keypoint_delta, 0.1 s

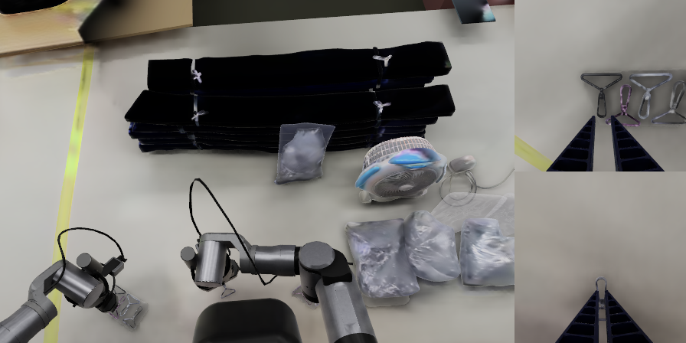R -124 1271 250, -4 100 6, 88 1 48, 10. L -465 1269 192, -2 100 3, 86 4 -51, 21. Camera 1299, -1 90 44, 100 1 0

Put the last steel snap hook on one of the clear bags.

R505481501509500507493500498 L503474498523500485475498515
